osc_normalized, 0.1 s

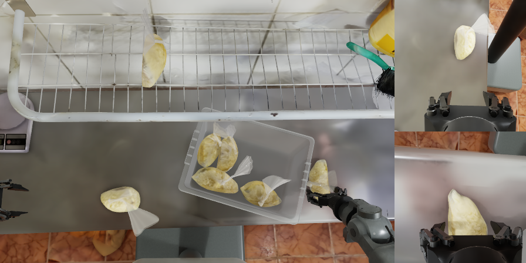R 291 -457 14, 45 3 -89, -12 99 -2, 88. L 232 473 213, -1 -42 -91, -99 -12 6, 63. Camera 163 -5 1158, 28 -2 -96, 0 -100 2

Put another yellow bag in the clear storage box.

[-0.002, 0.002, -0.002, 0.000, 0.000, 0.000, -0.91, 0.000, 0.000, 0.000, 0.000, 0.000, 0.000, -0.44]
